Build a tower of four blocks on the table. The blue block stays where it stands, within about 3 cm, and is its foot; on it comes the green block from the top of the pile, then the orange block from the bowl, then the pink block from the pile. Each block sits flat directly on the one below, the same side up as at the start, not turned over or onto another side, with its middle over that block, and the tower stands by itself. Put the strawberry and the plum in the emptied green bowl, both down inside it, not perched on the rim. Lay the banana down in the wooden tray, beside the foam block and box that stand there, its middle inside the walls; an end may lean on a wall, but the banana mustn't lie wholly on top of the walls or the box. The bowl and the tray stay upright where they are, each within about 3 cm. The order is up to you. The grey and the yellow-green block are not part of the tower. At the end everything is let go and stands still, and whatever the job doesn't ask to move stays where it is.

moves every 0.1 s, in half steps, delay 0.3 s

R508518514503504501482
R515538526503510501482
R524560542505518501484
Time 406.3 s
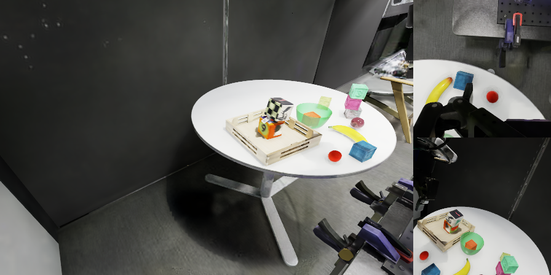C535 R629548379515597480422499437088e652451282

R530576552507524501494
R531578554507524501500
R529578555508526502500
R528578558508530502500
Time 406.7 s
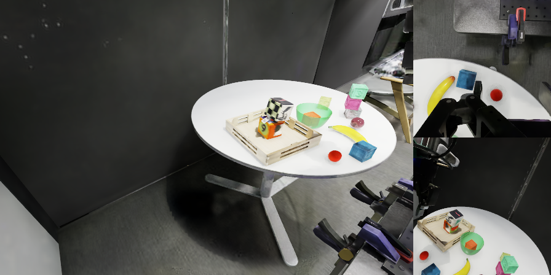C535 R631553383514597481420500440070e651451285

R525576557509532504500
R526578559509534504500
R526578559509534504500
R526578559509534504500
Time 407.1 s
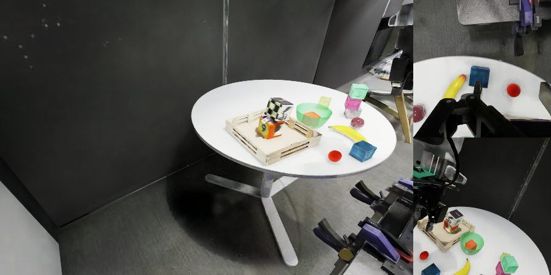C535 R635564390511598484414501449070e648450293

R526578559509534504500
R527578560511534503500
R528578562511534503500
R530578566511534503500
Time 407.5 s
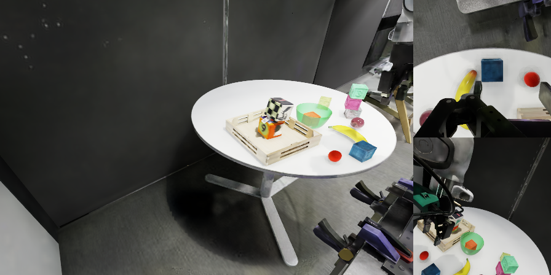C535 R639576398507599487407502463070e645451303

R530578568510534501500
R531576570510534501500
R532576572508532502500
R531574567507530501500
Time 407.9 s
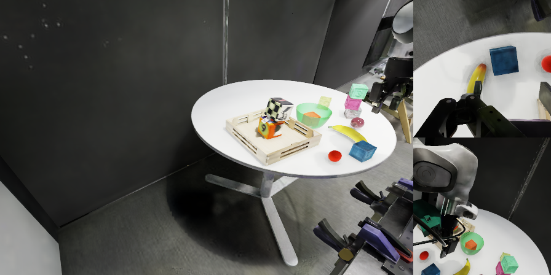C535 R643587405503600492403501478070e641453313

R529566564507526501500
R525556557507520501500
R519546549505516501500
R513536543505512501500
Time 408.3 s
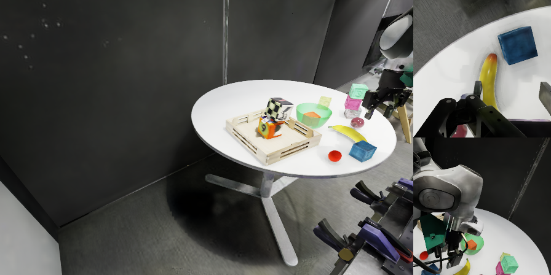C535 R647598413501600496400501492070e638457325

R510530538504508502500
R507524533504506502500
R505520529504504502500
R504518528504504502500
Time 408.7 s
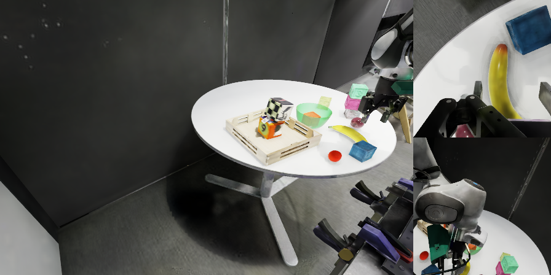C535 R651605418501600497400501501070e636461333

R504516528
R506516527504504502500
R505514525
R503510521
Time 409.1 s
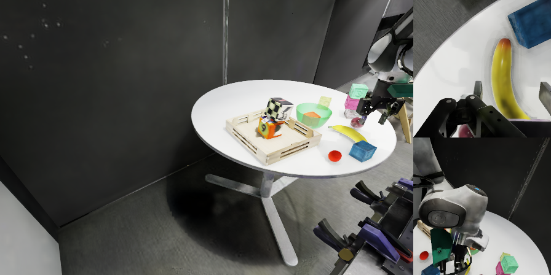C535 R652608420501600498400501504070e635463336

R501506518
R499502514
R499500514
R500500512
